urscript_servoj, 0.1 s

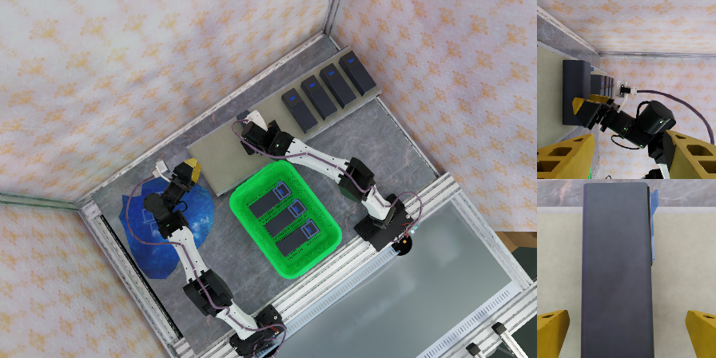R joints 21 126 107 -44 14 25, 513 -158 95, 49 -8 -87, -15 -99 0, 86. L joints -4 132 100 26 67 -86, 549 76 219, 26 -96 -5, 3 -4 100, 51. Camera 241 35 1424, 10 -9 -99, -66 -75 0
servoj([0.3607, 2.1906, 1.8622, -0.7694, 0.2511, 0.4289]) # right
rq_move(19) # right
servoj([-0.0714, 2.3009, 1.7509, 0.4586, 1.1726, -1.5033]) # left
rq_move(115) # left

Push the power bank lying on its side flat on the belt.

servoj([0.3620, 2.1911, 1.8689, -0.7621, 0.2505, 0.4276]) # right
rq_move(18) # right
rq_move(113) # left
